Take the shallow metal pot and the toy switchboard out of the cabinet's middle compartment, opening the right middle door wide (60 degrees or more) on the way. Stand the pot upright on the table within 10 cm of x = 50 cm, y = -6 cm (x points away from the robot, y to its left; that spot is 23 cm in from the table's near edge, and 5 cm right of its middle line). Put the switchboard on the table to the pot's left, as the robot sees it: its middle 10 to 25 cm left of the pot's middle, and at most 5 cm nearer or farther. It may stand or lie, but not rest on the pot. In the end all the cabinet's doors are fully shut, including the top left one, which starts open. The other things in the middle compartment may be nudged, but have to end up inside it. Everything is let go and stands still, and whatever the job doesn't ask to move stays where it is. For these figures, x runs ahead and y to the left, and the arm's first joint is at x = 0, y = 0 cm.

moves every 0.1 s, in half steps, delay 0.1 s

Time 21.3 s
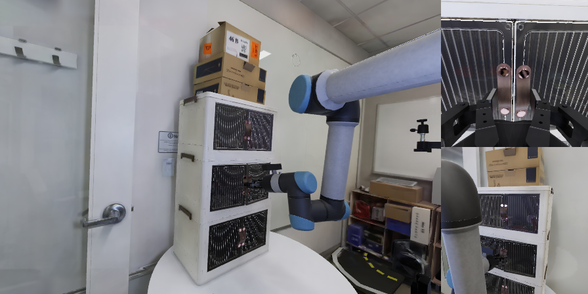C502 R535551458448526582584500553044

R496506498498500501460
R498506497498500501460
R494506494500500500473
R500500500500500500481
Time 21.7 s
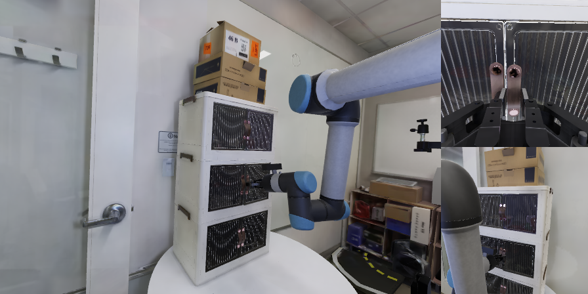C502 R535550459449526582585500553019

R500500500500500500481
R502500499500500500481
hold
hold
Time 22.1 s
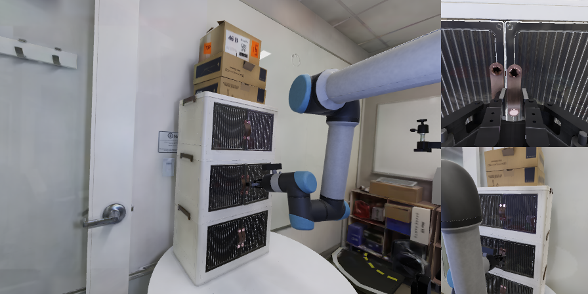C502 R535550459449526582585500553019

hold
hold
R500500500500500500540
R500500500500500500540
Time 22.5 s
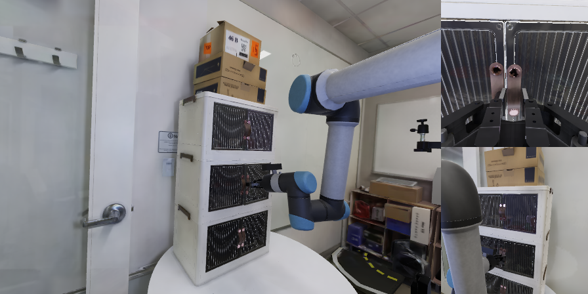C502 R535550459449525582585500552019

R500500500500500500540
R500500500500500500531
R500502500500500500519
R500502500500500500507
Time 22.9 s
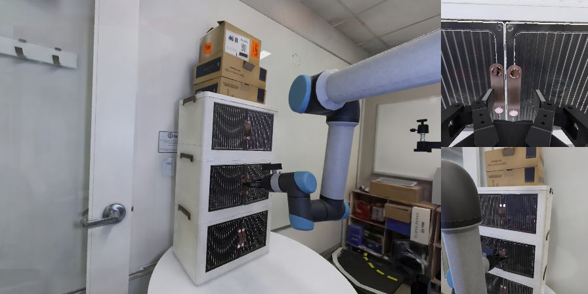C502 R535550459449525583585500552057

hold
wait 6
R496504498497496499500
R492506495497494499500
R491506494500492500500
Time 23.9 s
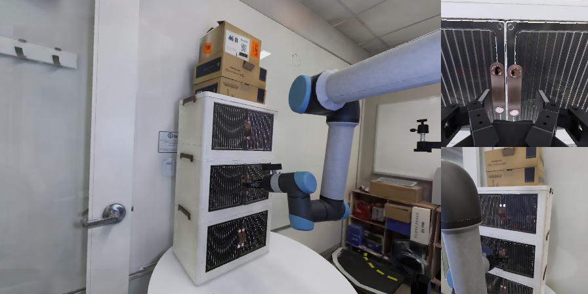C502 R535551458448526582585500553060

R492504495
R493504497500494500500
R493502497
R496502498
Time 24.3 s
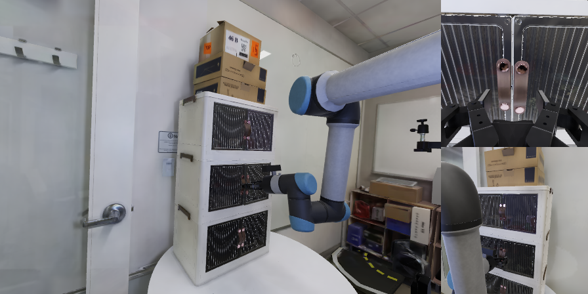C502 R533552457445526580582500557060

R497498502
R496498505
R497496507
R497496507
